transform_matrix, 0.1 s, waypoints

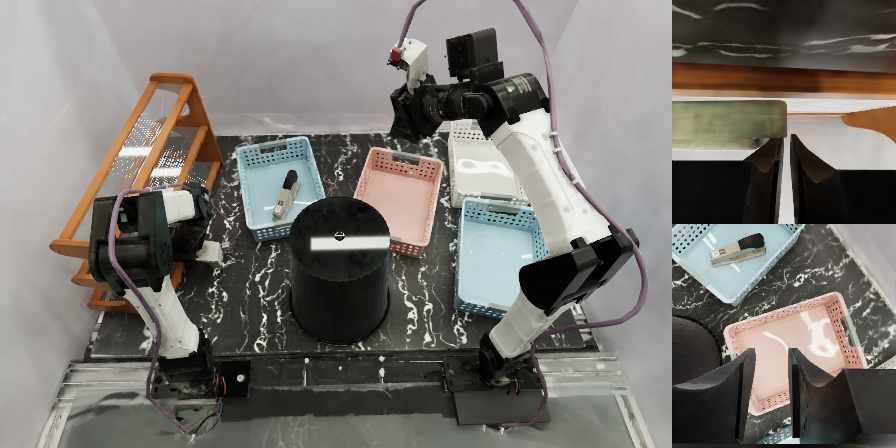R 375 -105 365, 56 62 -55, 79 -61 12, 27. L 277 459 49, -6 57 -82, -99 -10 1, 2. Camera -199 21 864, 57 0 -82, -2 -100 -1
right matrix: 0.255 0.785 0.564 0.375 0.497 -0.607 0.620 -0.105 0.829 0.122 -0.545 0.365; gripper: 0.027
left matrix: 0.081 -0.995 -0.065 0.277 -0.812 -0.103 0.575 0.459 -0.578 0.006 -0.816 0.049; gripper: 0.002

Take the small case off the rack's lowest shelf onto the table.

right matrix: 0.257 0.783 0.567 0.376 0.486 -0.612 0.624 -0.106 0.835 0.115 -0.538 0.365; gripper: 0.026
left matrix: 0.081 -0.995 -0.065 0.265 -0.829 -0.103 0.550 0.433 -0.553 0.009 -0.833 0.063; gripper: 0.000
